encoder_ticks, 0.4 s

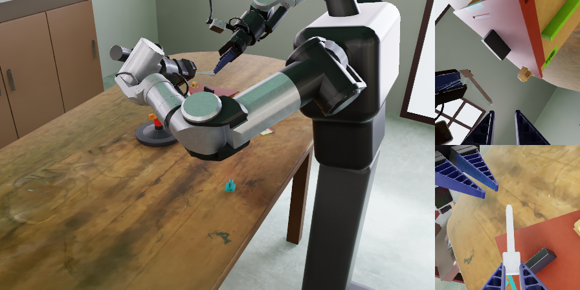R joints -94 -83 89 -116 18 -24 57, 379 -14 269, 21 88 -42, 67 -44 -60, 13. L joints -47 66 -24 -94 128 67 -68, 412 89 275, 5 -88 -48, 74 35 -57, 20. Camera -241 1130 788, 40 -76 -51, -88 -47 0
983,1102,3060,725,2247,1770,2691,13,1513,2801,1775,982,3509,2809,1272,20

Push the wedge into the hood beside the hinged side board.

882,1103,3131,752,2395,1729,2697,0,1393,2761,1724,1021,3417,2871,1353,24
